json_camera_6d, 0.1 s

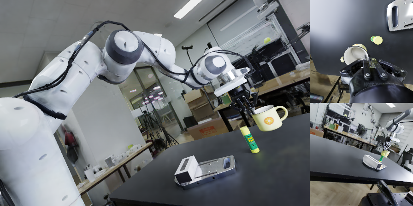R 435 50 737, 50 86 -10, -62 44 65, 7. Camera 339, -44 -90 6
{"arm": {"position": [0.435, 0.050, 0.737], "rotation": [-0.602, 0.263, -0.754, -0.623, 0.437, 0.649], "gripper": 0.007}}

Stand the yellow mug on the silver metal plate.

{"arm": {"position": [0.378, -0.012, 0.740], "rotation": [-0.610, 0.247, -0.753, -0.626, 0.432, 0.649], "gripper": 0.000}}
